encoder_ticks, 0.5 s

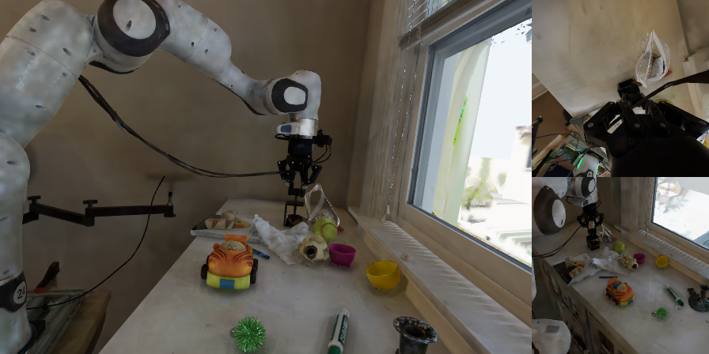R joints 36 27 -16 -84 8 110 154, 639 279 103, 1 1 -100, 71 -70 0, 35. Camera 329 -562 266, 24 96 -14, 97 -23 8
2463,2361,1861,1097,2140,3305,3801,35

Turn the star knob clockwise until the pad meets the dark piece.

2464,2375,1861,1114,2139,3293,3804,0
